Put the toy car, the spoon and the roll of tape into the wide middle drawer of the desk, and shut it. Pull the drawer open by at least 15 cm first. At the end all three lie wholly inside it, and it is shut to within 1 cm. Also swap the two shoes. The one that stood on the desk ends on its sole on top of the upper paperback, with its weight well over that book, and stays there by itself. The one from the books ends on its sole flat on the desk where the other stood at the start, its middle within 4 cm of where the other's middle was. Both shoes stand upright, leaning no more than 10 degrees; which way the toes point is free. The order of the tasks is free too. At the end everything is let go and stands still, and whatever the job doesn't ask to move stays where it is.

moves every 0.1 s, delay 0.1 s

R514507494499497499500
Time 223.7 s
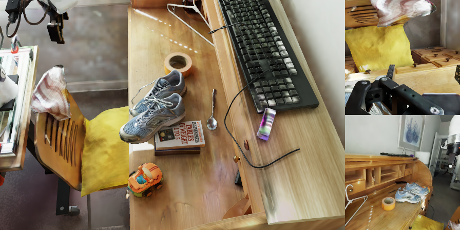C556 R414668439489598518501482598088e304584433

R528515489499494498500
R552527479498488496500
R569536471496485496500
R582542466495482496500
R588545464495481496500
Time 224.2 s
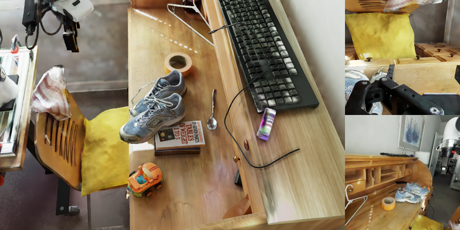C556 R429677433494599515488484598088e317582434

R591546464494480497500
R592545464494480497500
R592544464494480497500
R593543465494480497500
R592543467495480496500
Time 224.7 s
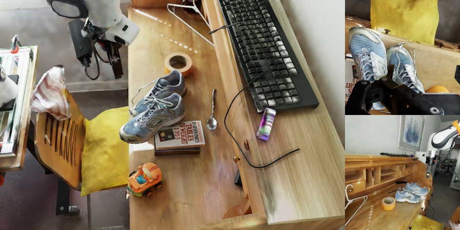C556 R458694419497600506464493593088e350584435

R592543467495481496500
R579536471496484497500
R567530474497487498500
R545518483498491499500
R529508491500495499500
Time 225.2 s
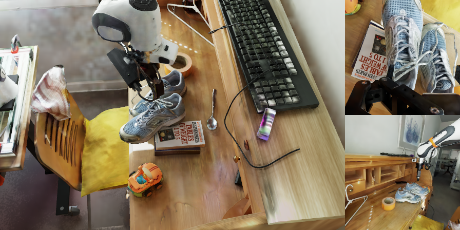C556 R483708409499600499446500584088e374595436

R516500497501497499500
R509496500
R505495500
R504497500
R502498500
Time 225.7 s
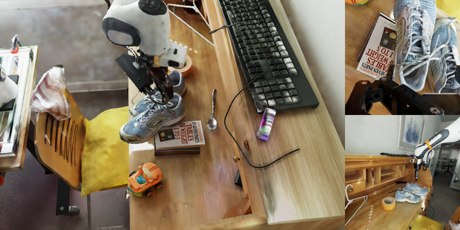C556 R487707408500600499444501583088e378597436

hold
hold
hold
R500502501
hold
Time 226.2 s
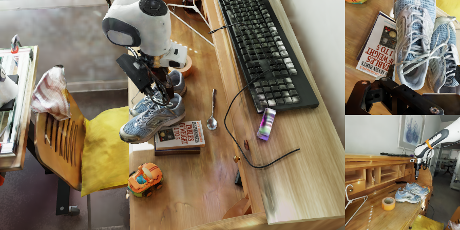C556 R487707408500600500444500583088e379598436

hold
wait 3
R499512499500502500500
R499525497
R499540497
R500550497499502499500
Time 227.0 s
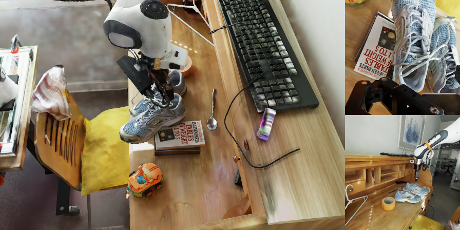C556 R486712408499600501445499584088e381600436

R500553498
R500551500
R500540500
R501529500
R501516499
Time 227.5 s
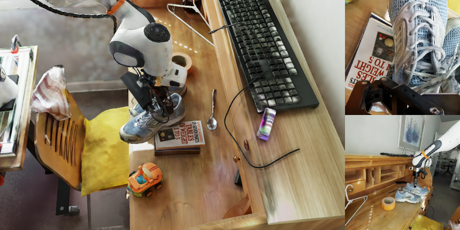C556 R486730408498600500446499584088e387605435

R501506499
hold
hold
hold
hold
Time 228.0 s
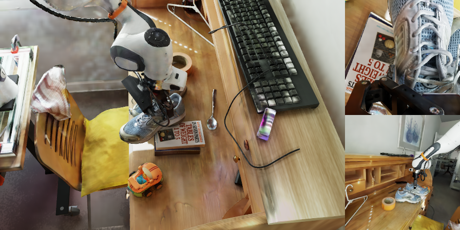C556 R487731407499600500446500584088e388606435

R497500501
R496499501
R496499501
R497497501
R498497501
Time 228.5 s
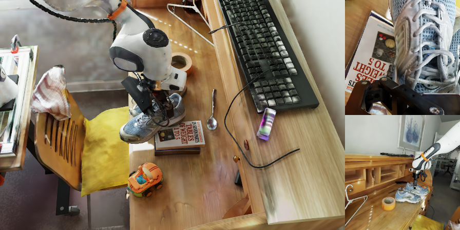C556 R487732407500600500446500584088e388606435

R499497501
hold
hold
hold
hold
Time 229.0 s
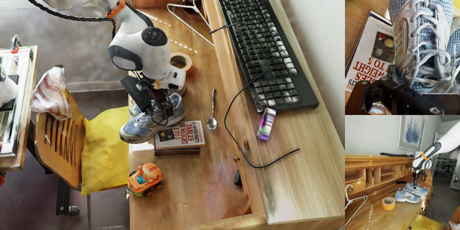C556 R486731408500600500446500584088e387605435

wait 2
R500501499500500500460
R500501499500500500460
R500501499500500500460
R499501500500500501460
R498502502500500501460
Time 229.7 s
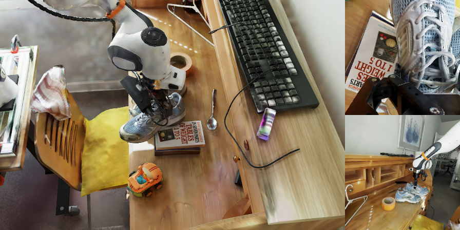C556 R487731407501600500446501584072e387605435

R498502502500500501460
R498502502500500501460
R498502502
R498502502
R498502502
R498502501
R497491501
R495480501
R499473500
R505466499
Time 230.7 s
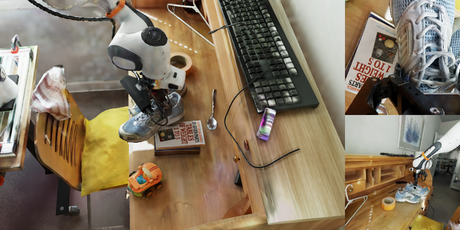C556 R485730408499600501446499584072e386605435

R509460497
R512456495
R512441498498501498490
R510427501498501498490
R508419512497501497490
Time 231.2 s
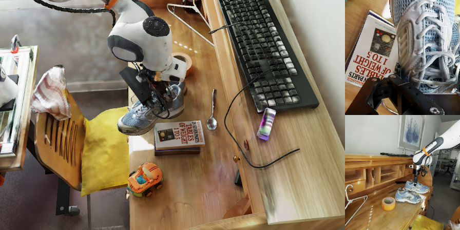C556 R486718410498600503445496584072e382601436

R506415520497501497490
R504424533497501497490
R503435542497501497490
R503452554497501497490
R503464562497501497490
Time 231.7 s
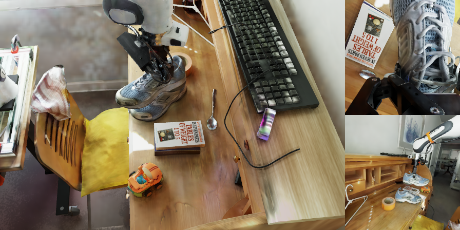C556 R487694429499600503444497583071e374594440

R504476568498502497490
R503483571498502497490
R503490571498502497490
R503494570497501497490
R504501569497501496490
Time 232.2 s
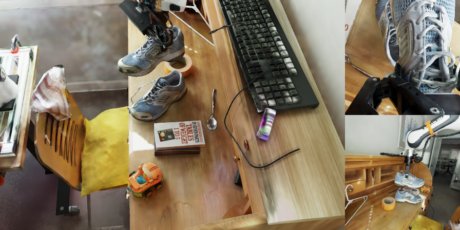C556 R485693460498600503443496582071e372593447

R507508568498502496490
R511516567498502495490
R514522567498502495490
R517529565498502494490
R519533564499502494490
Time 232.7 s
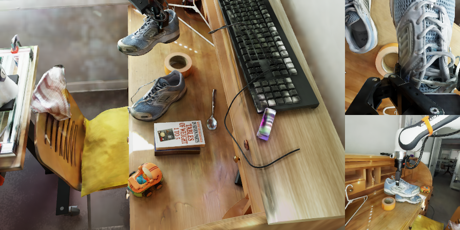C556 R482703489498600503442496581071e375597455

R521541558499501494490
R522548552499501494490
R524556539499502494490
R524562530499502494490
R525559517499502495490
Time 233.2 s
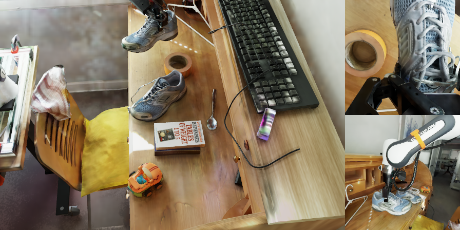C556 R481723506498600503441497581071e382605462

R525552508499502495490
R524536503499502495490
R522522501500502494490
R517509499500502494490
R515506499500502494490
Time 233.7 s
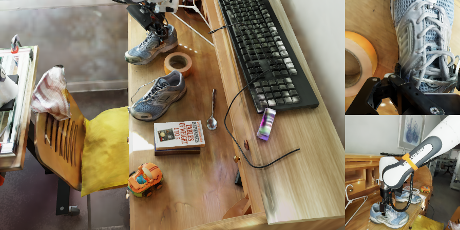C556 R482739508498600502441497581071e388614466

R513506498500502494490
R513506498500502494490
R514505498500502494490
R514505499500502494490
R514505499500502494490
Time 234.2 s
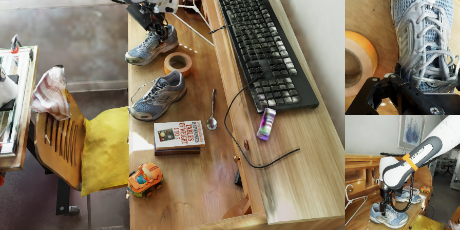C556 R482739507498600502441497581071e388613466

R514505499500502494490
R514505499500502494490
R514505499500502494490
R514505499500502494490
R514505499500502494490
R514505499500502494490
R514505499500502494490
R514505499500502495490
R508502499500502495490
R501500500500502495490
R501500500500502495517
R501500500500502495517
R501500500499502496517
R502499499499502496512
R505496499499502496500
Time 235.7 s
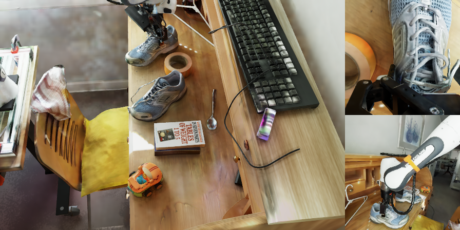C556 R480741508500600502442498581088e387613466

R506495499500502496500
R506494500500501496500
R504494500
R503495498
R502497497
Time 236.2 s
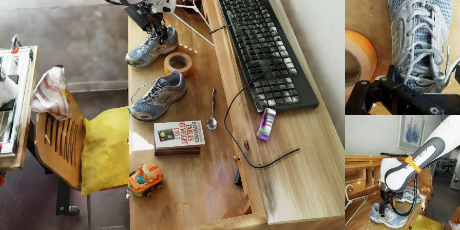C556 R482739508503600502443500582088e387612466

R501500496
R501501497
R500486497
R500470498
R499458497
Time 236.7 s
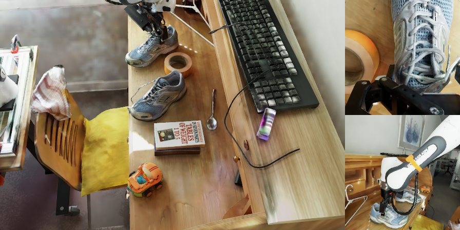C556 R483735507505600502443501582088e385609465

R496453495
R495457483500498501500
R496463472
R498472448501496500500
R501477428502495500500
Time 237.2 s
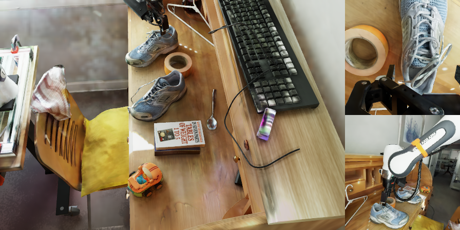C556 R483721502507600503443502582088e380603460

R503483413503494499500
R505486408505494498500
R505491409506493497500
R505495413506493497500
R505499417506493496500
